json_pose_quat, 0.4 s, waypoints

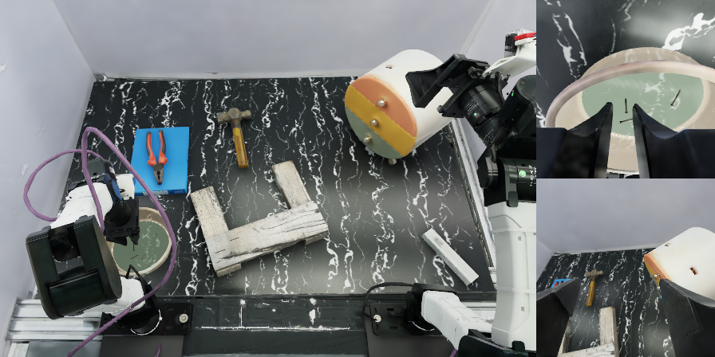R 329 -260 441, 97 25 -5, 21 -92 -34, 91. L 190 375 25, 15 4 -99, 16 -99 -1, 22. Camera -172 33 944, 50 0 -86, 1 -100 0
{"right": {"position": [0.329, -0.260, 0.441], "rotation": [0.202, -0.725, 0.035, -0.657], "gripper": 0.091}, "left": {"position": [0.190, 0.375, 0.025], "rotation": [0.013, -0.994, -0.079, -0.075], "gripper": 0.022}}

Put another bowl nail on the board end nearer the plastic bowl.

{"right": {"position": [0.329, -0.260, 0.442]}, "left": {"position": [0.176, 0.370, 0.009], "rotation": [0.001, -0.996, -0.080, -0.030]}}
